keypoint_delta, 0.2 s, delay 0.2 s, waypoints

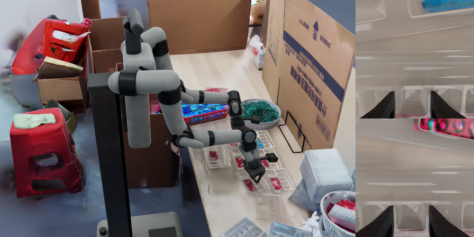R 349 1260 1363, 22 97 7, 31 0 -95, 28. L 318 1260 1673, 22 98 -1, 0 -1 -100, 28. Base. Camera 1283, 0 56 83, 100 0 0

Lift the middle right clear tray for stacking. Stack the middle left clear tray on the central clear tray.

R500485500501499496499500505 L501482499503499503503499494 B500500500
